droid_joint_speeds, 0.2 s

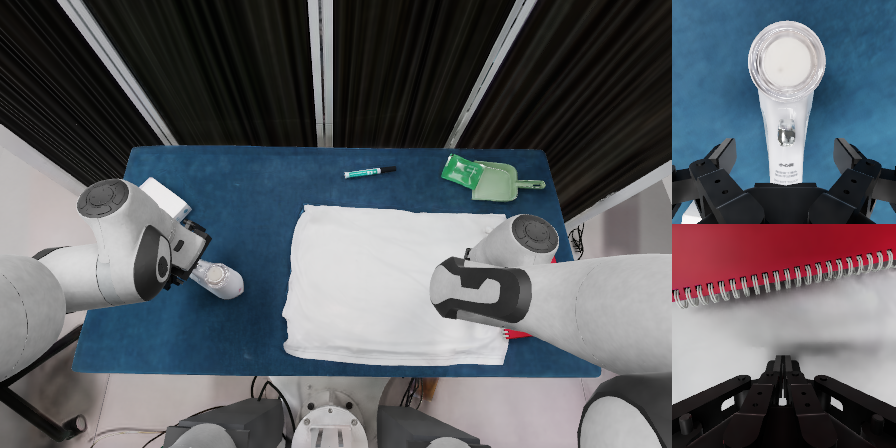R joints -2 10 -4 -156 2 166 38, 394 -301 36, 0 0 -100, -100 3 0, 1. L joints -2 0 14 -156 0 156 77, 395 328 92, 0 0 -100, -93 36 0, 85. Camera 186 -5 869, 38 1 -93, 5 -100 1

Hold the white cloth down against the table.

[-0.01, 0.09, 0.01, 0.02, 0.03, 0.07, -0.02, 1.00, 0.00, 0.07, 0.00, 0.01, -0.05, 0.07, 0.04, 0.00]
